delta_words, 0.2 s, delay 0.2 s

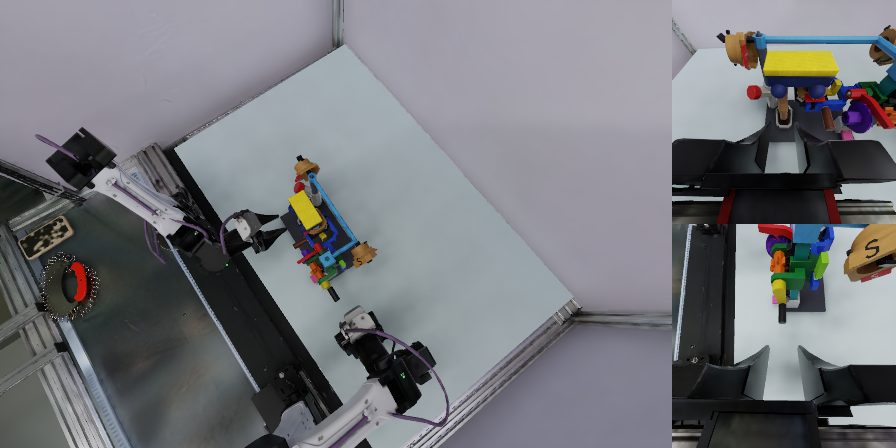R 33 815 -22, -46 52 72, 84 -2 54, 45. L -156 819 223, 82 15 55, 55 1 -83, 36. Camera 955, 0 97 26, 100 0 0

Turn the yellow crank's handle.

R left 3 away 1 tipleft 1 open 1 L right 0 tipaway 0 open 1
